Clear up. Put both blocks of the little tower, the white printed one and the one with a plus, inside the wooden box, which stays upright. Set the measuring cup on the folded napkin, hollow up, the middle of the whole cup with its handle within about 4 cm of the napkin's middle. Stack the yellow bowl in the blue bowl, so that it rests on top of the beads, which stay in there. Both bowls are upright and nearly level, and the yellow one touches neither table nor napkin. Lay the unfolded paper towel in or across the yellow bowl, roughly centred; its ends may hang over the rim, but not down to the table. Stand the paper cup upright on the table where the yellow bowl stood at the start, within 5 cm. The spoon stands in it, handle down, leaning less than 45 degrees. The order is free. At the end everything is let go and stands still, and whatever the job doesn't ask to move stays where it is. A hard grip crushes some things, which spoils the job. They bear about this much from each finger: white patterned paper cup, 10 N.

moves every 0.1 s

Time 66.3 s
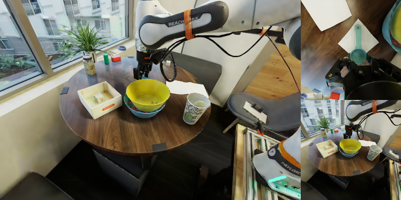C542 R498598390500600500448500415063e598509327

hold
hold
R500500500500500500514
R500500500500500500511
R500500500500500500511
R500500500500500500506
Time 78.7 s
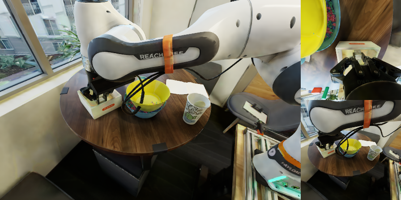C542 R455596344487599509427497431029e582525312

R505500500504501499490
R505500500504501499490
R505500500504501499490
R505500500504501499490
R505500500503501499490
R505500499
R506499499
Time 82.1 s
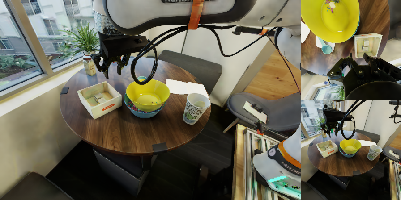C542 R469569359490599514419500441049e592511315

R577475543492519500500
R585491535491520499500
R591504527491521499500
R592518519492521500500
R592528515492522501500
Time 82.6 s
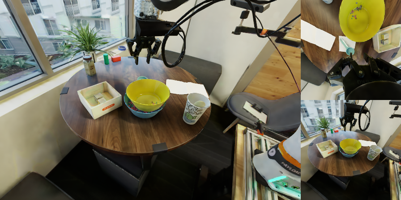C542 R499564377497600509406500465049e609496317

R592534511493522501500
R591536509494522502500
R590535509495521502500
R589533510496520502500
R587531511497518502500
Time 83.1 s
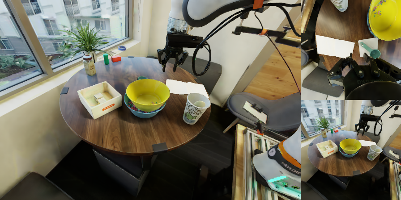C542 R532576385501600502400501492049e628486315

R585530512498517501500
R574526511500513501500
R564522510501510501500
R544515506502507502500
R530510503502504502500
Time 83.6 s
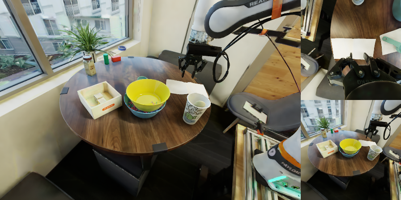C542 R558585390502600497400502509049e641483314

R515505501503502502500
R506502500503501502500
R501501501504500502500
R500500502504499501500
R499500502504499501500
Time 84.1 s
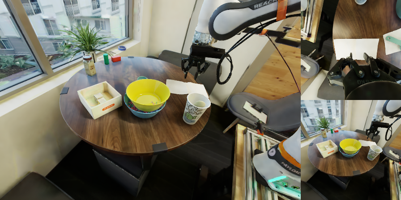C542 R561586389501600497401502510049e644482313

R499500502504499501500
R499500501503500501500
hold
hold
hold
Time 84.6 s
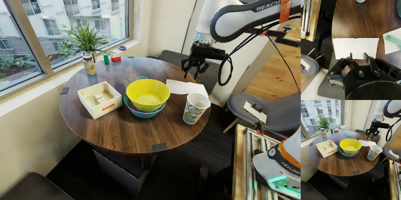C542 R560586390500600500400500510049e645482313

hold
hold
hold
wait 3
R499505500
R499510500
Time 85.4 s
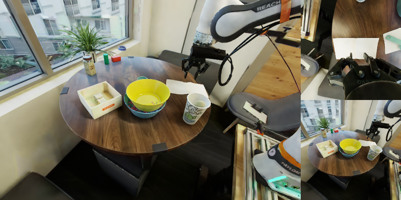C542 R560586390500600500401500510049e645482313

R499520500
R499528500500499500500
R498535500
R498538500
R498537501
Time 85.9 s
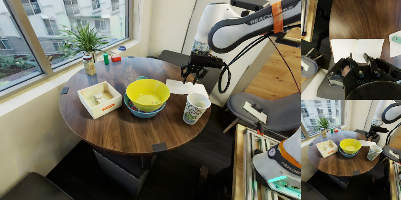C542 R561595389500600501400500510049e643483314

R497534501
R496527501
R496520501
R496512501
R495507501
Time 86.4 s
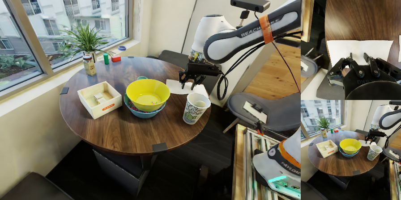C542 R561603389502600502400501509049e639483315

R495504501498499502460
R495503501497499502460
R496504500497499501460
R497504500497499501463
R498505500498499500472
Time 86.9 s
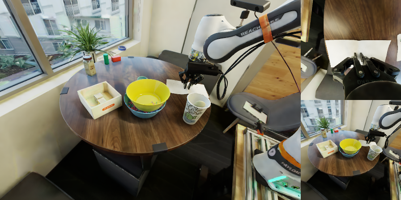C542 R560603389500600502400500509013e639483315

R499505499498499500482
R499506499498499500491
R499506499498499500494
R499506499498499500495
R499505499498500499495
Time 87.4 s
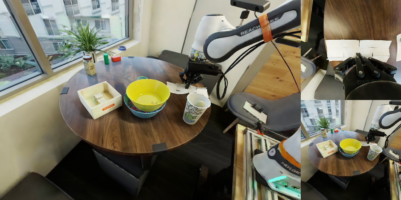C542 R560603389499600501400499509005e639483315

R499505499
R499505499
R499505499
R499505499
R499498499
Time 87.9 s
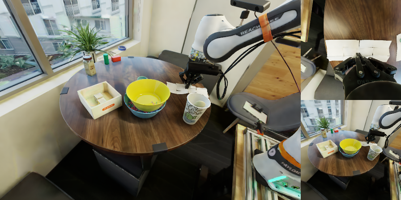C542 R560603389499600501400499509005e639483315

R499491499
R496473501
R493456502
R483434505
R475420507500499500495
R467412509
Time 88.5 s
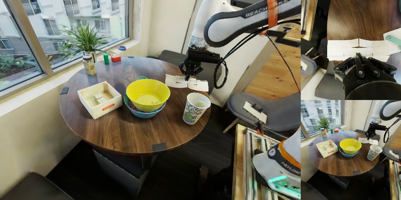C542 R556588391500600500400500508005e640483314

R461410510
R452417503500499499495
R442424497
R431442484
R423458473499500497495
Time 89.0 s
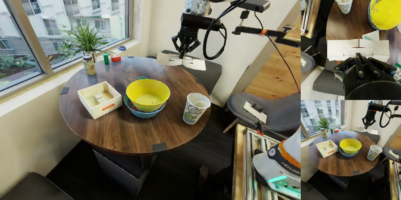C542 R539560389497600500400497504005e635484315

R420476462500500496495
R421487456500501496495
R425496450500501497495
R429500446
R443508441
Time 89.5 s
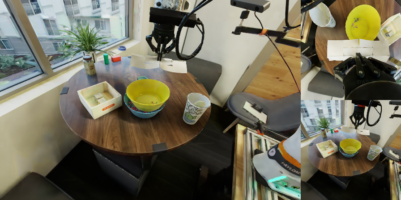C542 R513558372499600499400499501005e620489315

R455514437501502498495
R475523439
R489529444
R499533460
R506535473502502500495
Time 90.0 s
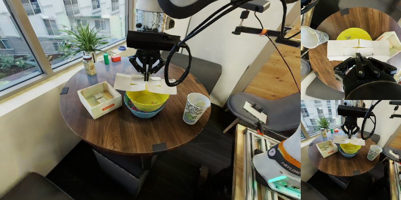C542 R501570348501600498400501500005e614492311

R509534486502502501495
R509532493502502501495
R508526497502503501495
R507522497502502501495
R505514497502502501495
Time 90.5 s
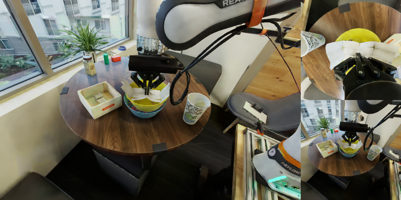C542 R503584346501600498400501500004e614492310

R503509497502502501495
R502502497502502501495
R501498498502502501495
R501496498502502501495
R501496498502502501495
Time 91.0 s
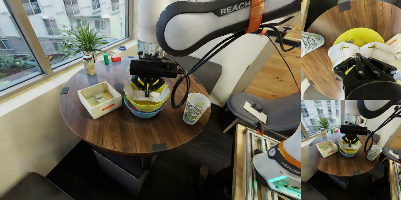C542 R503586346501600498400501500004e614492310

R501496498502502501495
R501496498502502501495
R501495498
R502495498
R502496500
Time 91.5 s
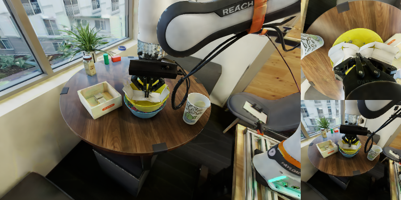C542 R503586345500600499400500502004e614491310

R503497501
R503499502
R502500502
R501501502
hold
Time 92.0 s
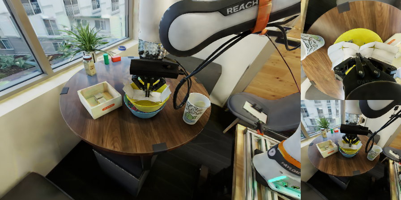C542 R503585345500600500400500502004e615491309

hold
hold
hold
hold
R499500500500500500527
R499500500500500500527
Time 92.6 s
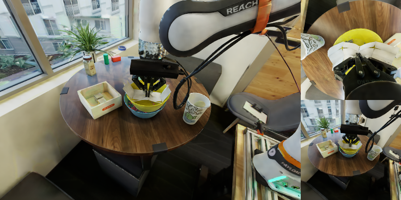C542 R504585345500600500400500502010e615491309

R499500500500500500526
R499500501500500500517
R500500501500500500508
hold
hold
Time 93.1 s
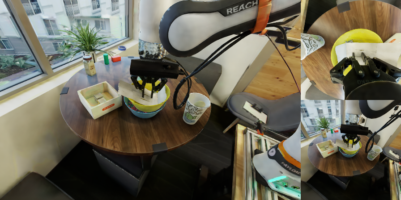C542 R504585345500600500400500502032e615491309

hold
hold
hold
hold
hold
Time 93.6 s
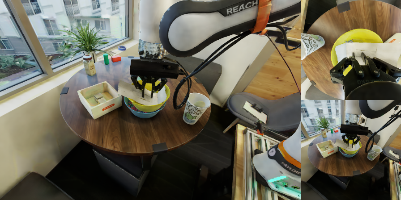C542 R504585345500600500400500502032e615491309

R499493500
R499485500
R500466500
R502448499
R517437495500500499540
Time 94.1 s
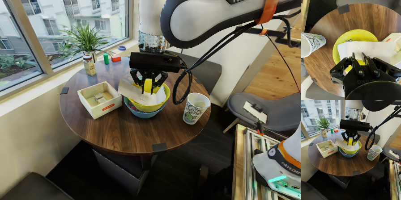C542 R503580346499600500400499502032e616490309

R530434491500500499540
R542444487500500499540
R550456484499501499540
R545472484499501499536
R539484486499501499527
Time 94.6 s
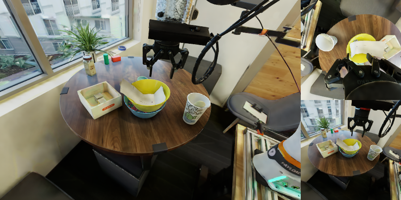C542 R515560343499600500400499502074e630485308

R526493490500501499518
R517499492500501498508
R510501494
R507501495
R506500496
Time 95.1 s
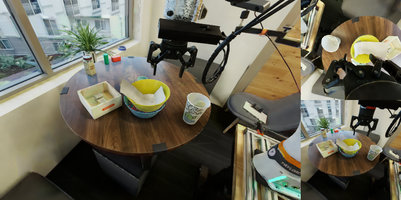C542 R519559341499600500400499502087e635483307

R505498496
R504498496
R504498497
R503498498
R502499499
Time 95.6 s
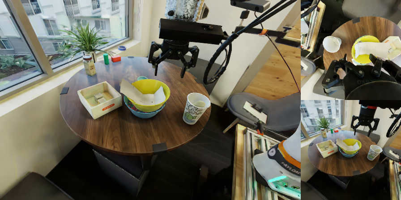C542 R520559340501600500400501503087e635483307

hold
hold
hold
hold
hold
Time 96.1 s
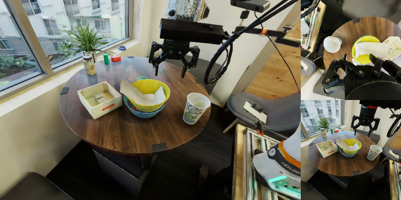C542 R520559340501600500400501503087e636483307

hold
hold
hold
hold
hold
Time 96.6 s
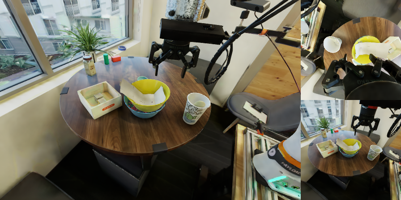C542 R520559340501600500400501502087e636483307

hold
hold
hold
hold
hold
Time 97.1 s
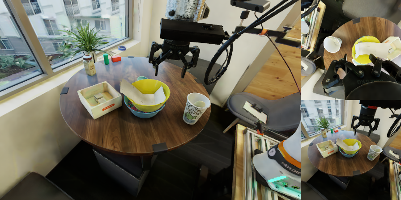C542 R520559340501600500400501502087e636483307

done
